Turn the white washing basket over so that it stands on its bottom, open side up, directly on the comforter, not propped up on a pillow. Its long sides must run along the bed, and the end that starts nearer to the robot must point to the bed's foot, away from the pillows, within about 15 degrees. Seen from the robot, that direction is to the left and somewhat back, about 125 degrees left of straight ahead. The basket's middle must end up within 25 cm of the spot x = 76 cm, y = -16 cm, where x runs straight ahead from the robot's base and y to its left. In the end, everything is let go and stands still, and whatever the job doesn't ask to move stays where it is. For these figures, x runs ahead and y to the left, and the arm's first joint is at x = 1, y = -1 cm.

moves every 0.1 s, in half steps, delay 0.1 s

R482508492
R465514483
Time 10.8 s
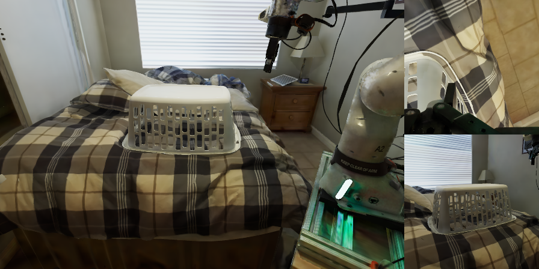C527 R556536437485597484467479408083e647455361

R440524474503498498500
R420532464
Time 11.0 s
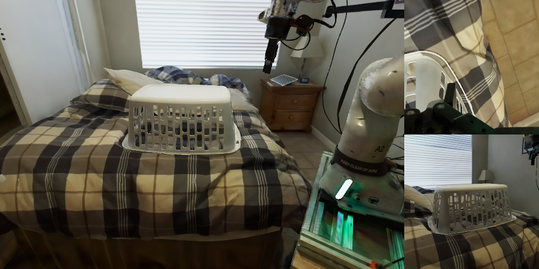C527 R554537436485598484467480408083e647455362

R416534465506500499500
R414538466506500499500
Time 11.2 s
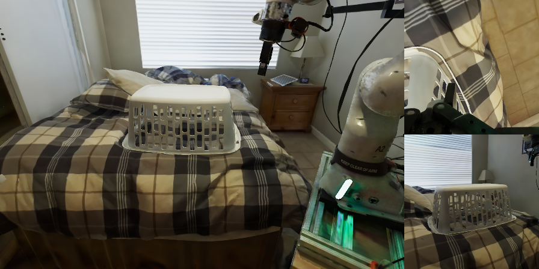C527 R548540433486598485468482407083e645453363

R413540468506500499500
R412542469506500499500
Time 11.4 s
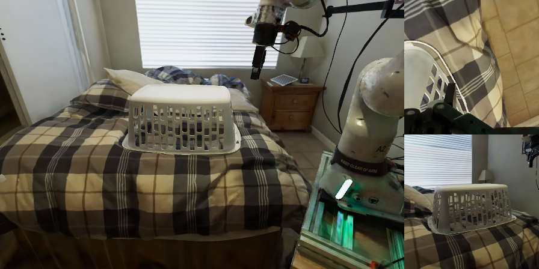C527 R542542431487598488469484406083e642452365

R430532477
R428534478505500497500
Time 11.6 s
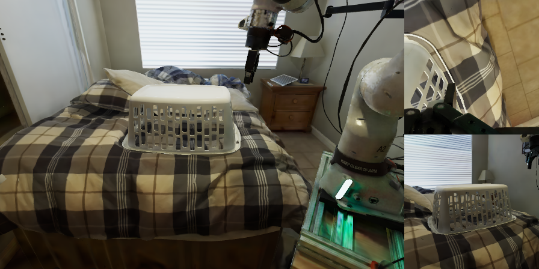C527 R537545429487599489469485406083e639451367

R425538480506498499500
R415540479508498498500
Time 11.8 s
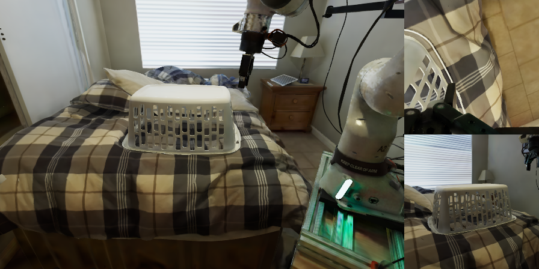C527 R533547428488599490470487406083e636450368

R427534481506500499500
R425536485507498496500
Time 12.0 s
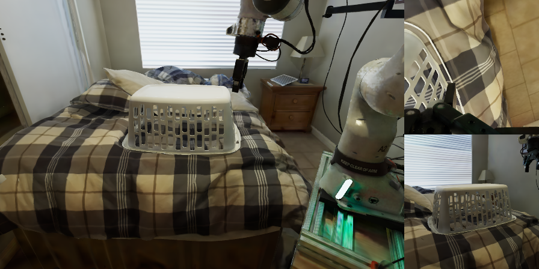C527 R528550426489599493471490405083e632448370

R420538488510498497500
R410542491511498496500
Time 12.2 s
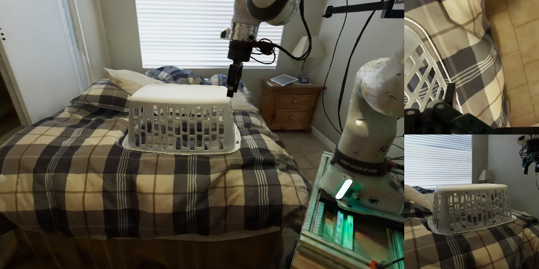C527 R522554424489599495472493404083e627447372

R425536494510498497500
R423540497510496494500
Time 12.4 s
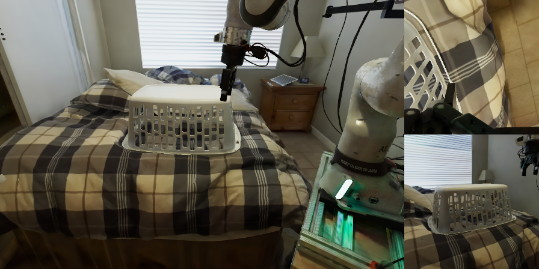C527 R517557423490599498473495404083e622446374

R422544505513496495500
R414550507517496493500
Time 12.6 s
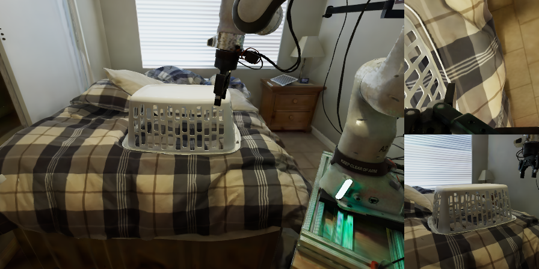C527 R513560422491600499474497404083e618446375

R430542505515496494500
R426548507517496493500
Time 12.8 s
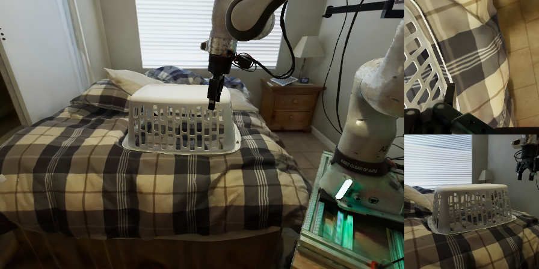C527 R508563422492600502475500403083e612446377

R424552511517494493500
R418556514519494494500
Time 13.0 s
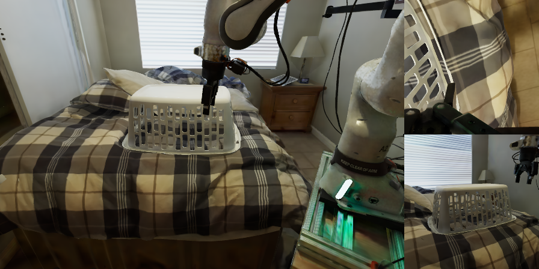C527 R504567422493600506476504403083e606446378

R431546511515494494500
R430552514517494493500
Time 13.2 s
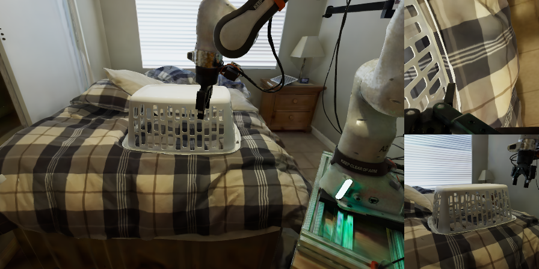C527 R500571422495599510478509403083e600447380

R427556518519494494500
R420564522521494493500
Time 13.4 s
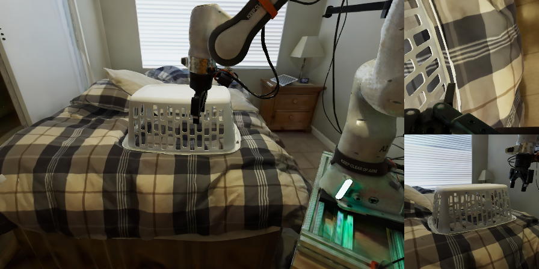C527 R496574423496599514480513403083e594448382

R434554517516494496500
R433560519516494496500
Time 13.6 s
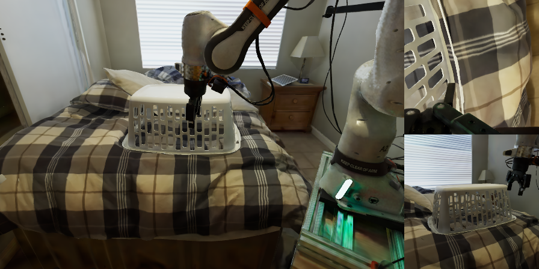C527 R492579424498598518482518403083e588450384

R432564527518494495500
R430570530522494494500
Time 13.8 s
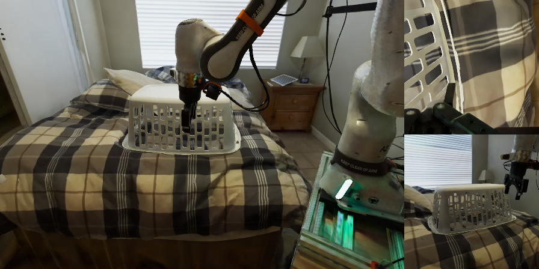C527 R488583425499598522485521403083e582452386

R439558525518494495500
R440564529516494496500
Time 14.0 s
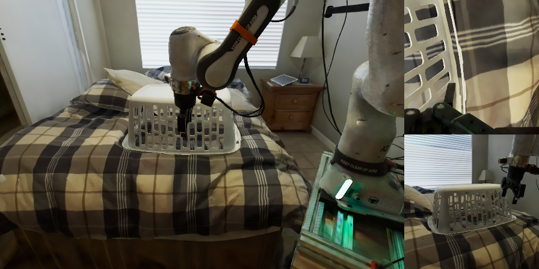C527 R483589427500596527487527404083e575455388

R442568535517494497500
R441574542519494496500
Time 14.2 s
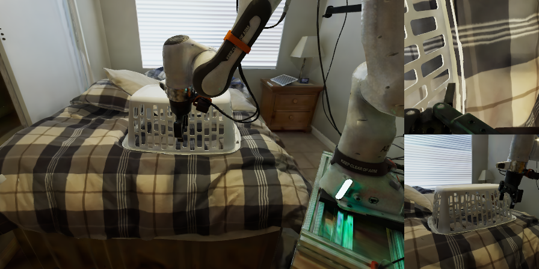C527 R481593427501596529489529405083e571458388

R451562535517496497500
R455566534515496498500
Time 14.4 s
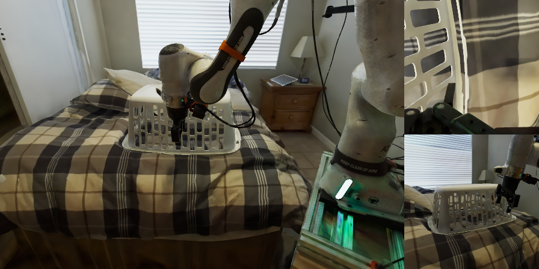C527 R479598430502595532491532406083e566461389

R460562534513496499500
R462558535513496499500
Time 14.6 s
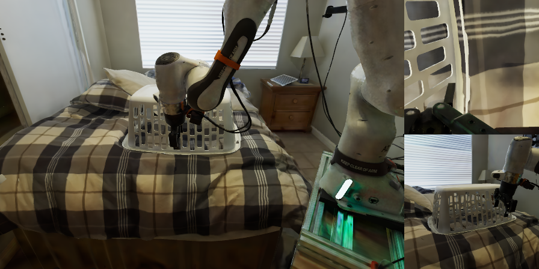C527 R476604432503593535492536407083e561465390

R466554533511496499500
R470542528509498500500
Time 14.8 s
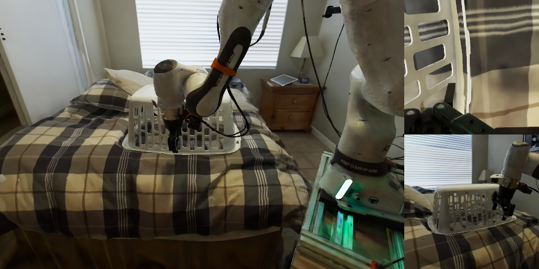C527 R475607433503593537493537407083e558468391

R474534524510498501500
R478526522508498502500
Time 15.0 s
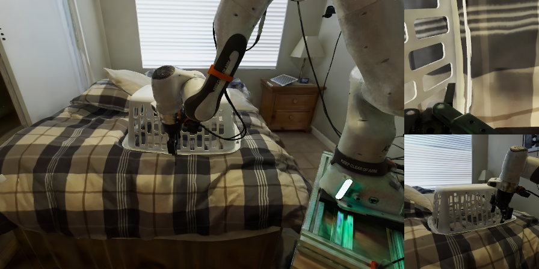C527 R474611435504593538494538408083e555470391

R481522520508498502500
R485518518507498501500
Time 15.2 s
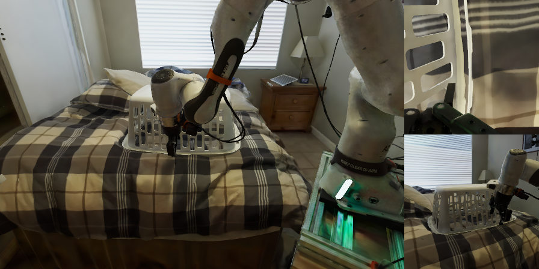C527 R473613436503592539494539408083e554472391

R485518518507498501500
R484518516507498501500
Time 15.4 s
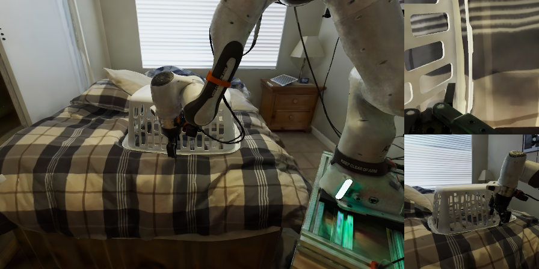C527 R473614436504592539494540408083e553473391

R485518515506498503500
R485512513506498503500
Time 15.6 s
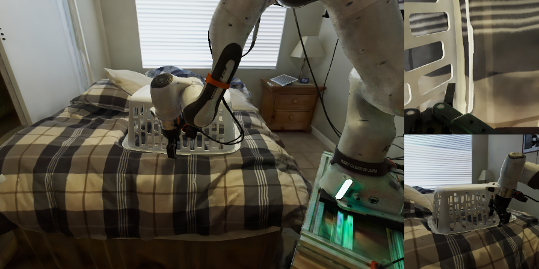C527 R473616437504592540495540409083e552474392

R486508512505498502500
R487502510
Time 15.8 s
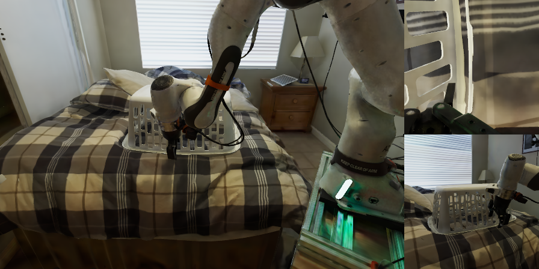C527 R473617437504591540495540409083e551475392

R487498510
R489498509
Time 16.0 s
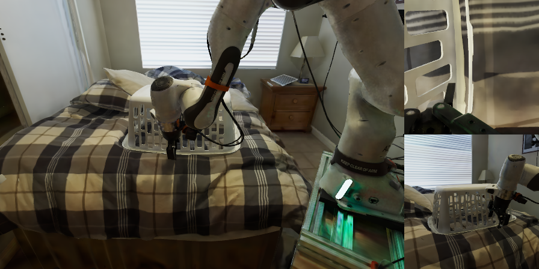C527 R473617437504591540495540409083e551475392

R491498508
R492498507
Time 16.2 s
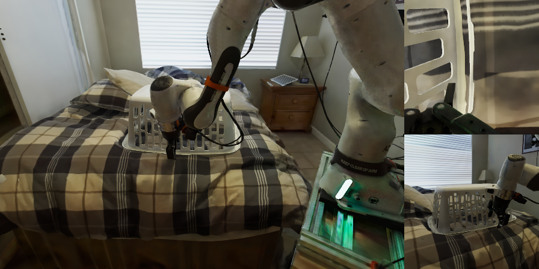C527 R472617438503591541495541409083e551475391

R496500505
R497500504
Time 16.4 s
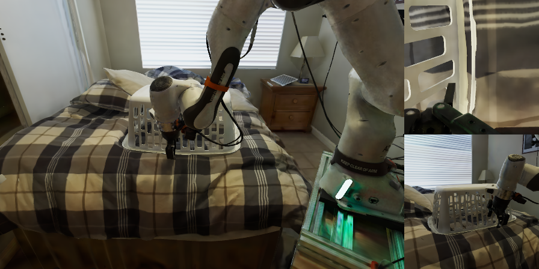C527 R471617438503591542496542409083e551476391

hold
hold
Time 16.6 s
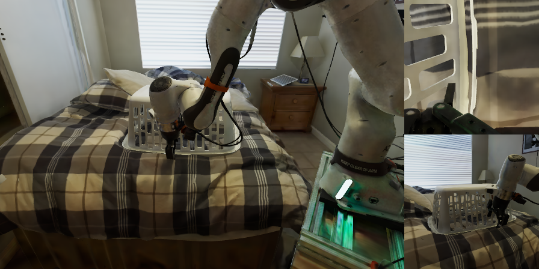C527 R471617438503591542495542409083e550476391

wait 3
R503508505
R506516510
R511534524498502501500
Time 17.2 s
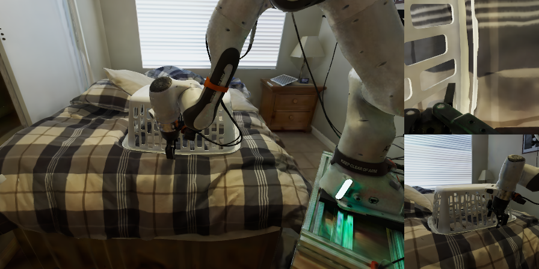C527 R471617439503591542495543410083e550476391

R512548534
R512552542
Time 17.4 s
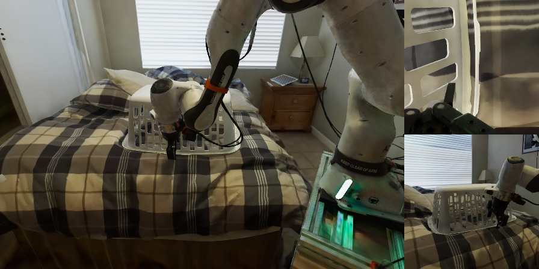C527 R472619440504590543495543410083e549477392

R509550545
R504538548
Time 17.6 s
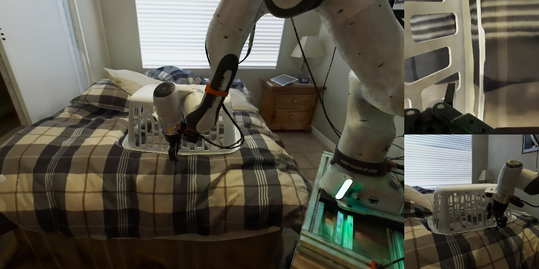C527 R474624444504590542495543410083e548480393

R502526552499498503500
R500514553
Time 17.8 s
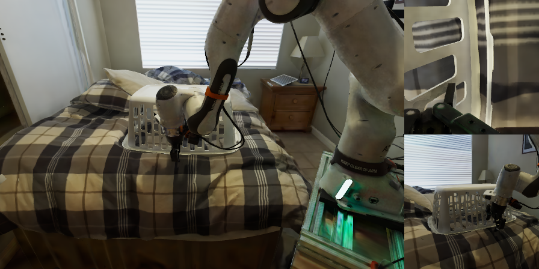C527 R475626447504590542494543410083e547481394

R501506555499494503500
R504504560498494501500
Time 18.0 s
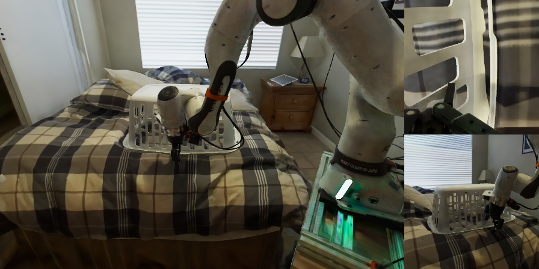C527 R475627450503590543494543410083e547483396

R505502566498492501500
R506504568497492499500
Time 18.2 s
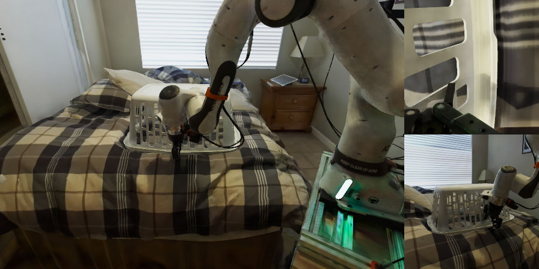C527 R475626453502590543494543410083e547483397

R506504568497492499500
R506506563497494499500
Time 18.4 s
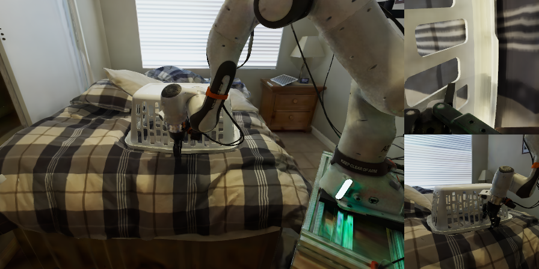C527 R476626458502590543495543410083e547483399

R504506555497494499500
R502506545497494499500
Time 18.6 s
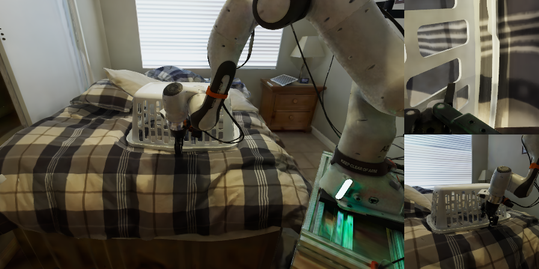C527 R476626462502590543496543410083e547484401

R500506537
R499506531
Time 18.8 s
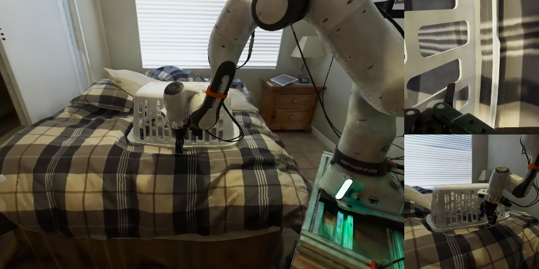C527 R476626465502590544497544410083e548485403

R498506522
R498506522
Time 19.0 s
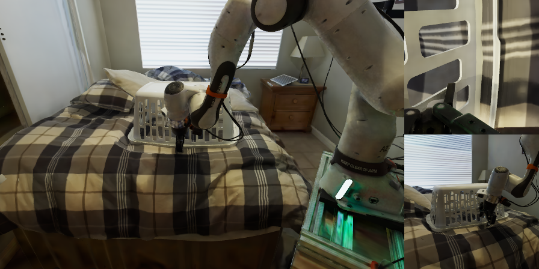C527 R477626467502590544497544410083e548485403

R498508522
R498506522
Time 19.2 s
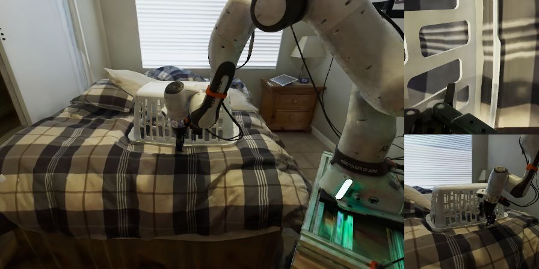C527 R476626468502590544497544410083e548485404

R499508523
R500506525
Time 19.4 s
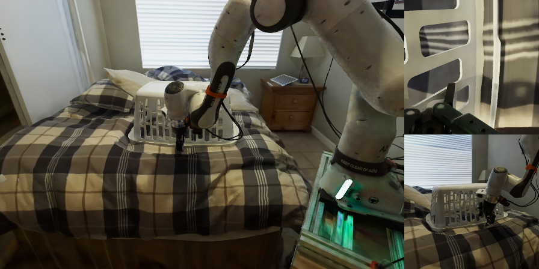C527 R476626469502590544497544410083e548486404

R499506523
R499506523
R499506523
R499506523
R499506523
R499506523
R499506523
R499506523
R499506523
R499506523
R499506523
R499506523
R499506523
R507496533501498502500
R514488541507498501500
R514474549518500499500
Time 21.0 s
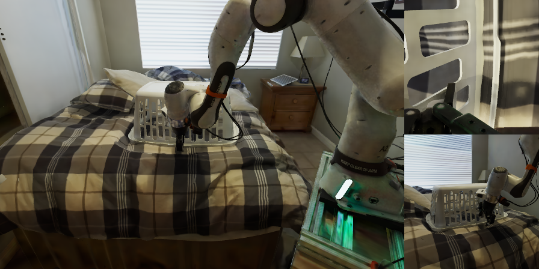C527 R477626469502590544498544410083e548486404

R515462560528500500500
R511456565534500499500
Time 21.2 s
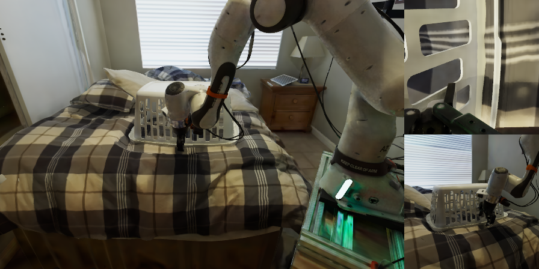C527 R477626469502588547498547412083e547486402

R509454569538502499500
R510454570538504499500
